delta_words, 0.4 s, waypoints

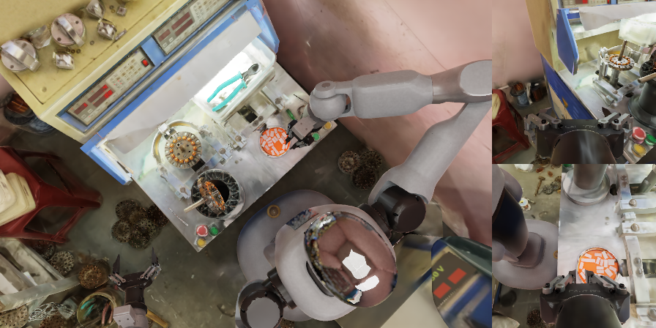R 135 1273 230, -26 94 -23, -67 -1 74, 19. L -333 1177 -103, -17 58 79, 98 0 21, 101. Camera 1344, -1 99 13, 100 1 0

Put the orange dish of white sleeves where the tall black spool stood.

R left 5 down 49 near 13 tipnear 1 ccw 1 close 1
